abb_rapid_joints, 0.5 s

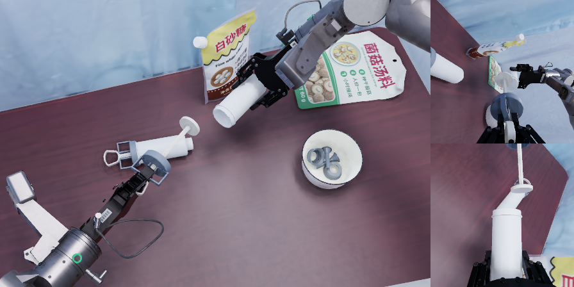R joints 89 35 -111 -59 37 -35 57, 510 -86 146, -5 69 -72, 76 50 43, 43. L joints 21 19 -10 -122 -108 51 17, 390 124 172, 64 -74 -19, -3 -27 96, 11. Camera 105 85 846, 42 -11 -90, -26 -97 0
T_ROB_R: MoveAbsJ [89.1,34.8,-111.1,-59.4,37.4,-35.4,56.9], vmax, fine, tool0;
T_ROB_R: g_MoveTo 43.1;
T_ROB_L: MoveAbsJ [20.7,19.5,-9.8,-122.2,-108.1,51.1,17.0], vmax, fine, tool0;
T_ROB_L: g_MoveTo 10.6;

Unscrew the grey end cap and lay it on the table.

T_ROB_R: MoveAbsJ [90.9,31.1,-113.0,-66.7,37.8,-23.7,58.3], vmax, fine, tool0;
T_ROB_R: g_MoveTo 0.0;
T_ROB_L: MoveAbsJ [25.3,25.8,-11.3,-125.0,-82.4,44.4,2.3], vmax, fine, tool0;
T_ROB_L: g_MoveTo 0.0;
